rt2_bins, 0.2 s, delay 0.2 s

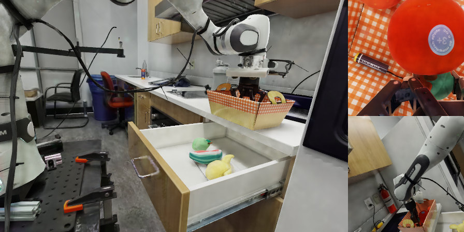R 757 52 228, 5 1 -100, -50 87 -2, 42. Camera 220 -471 388, 37 89 -27, 93 -37 5

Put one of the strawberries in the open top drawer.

0 120 138 163 128 128 128 251
